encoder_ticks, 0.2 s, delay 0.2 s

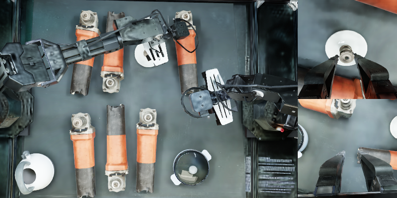R joints -17 -26 47 24 45 -46, 25 -171 146, -16 48 -86, 96 28 -2, 24. L joints 22 46 -34 0 78 -1, 207 -31 42, 0 0 -100, -92 -38 0, 30. Camera 1 -8 852, 5 -3 -100, 1 -100 3
1851,1757,2580,2321,2556,1526,24,2302,2570,1658,2051,2936,2035,30

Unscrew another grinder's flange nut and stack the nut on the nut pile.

1851,1757,2580,2321,2556,1526,24,2302,2571,1658,2051,2935,2037,43
